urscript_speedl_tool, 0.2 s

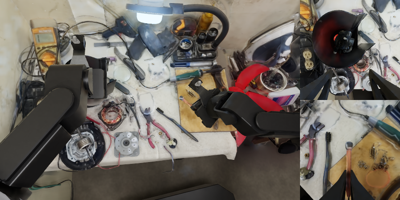R 186 633 228, -36 88 31, 66 0 76, 7. L -127 517 237, -3 93 36, 100 1 6, 63. Base. Camera 716, 6 93 37, 100 -7 0

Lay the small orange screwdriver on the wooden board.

speedl(in_tool([-0.066, 0.008, 0.030, -0.01, 0.08, -0.03]), a=5) # right
rq_move(255) # right
speedl(in_tool([0.000, 0.000, 0.000, 0.00, 0.00, 0.00]), a=5) # left
rq_move(92) # left
set_base([0.000, 0.000, 0.00])
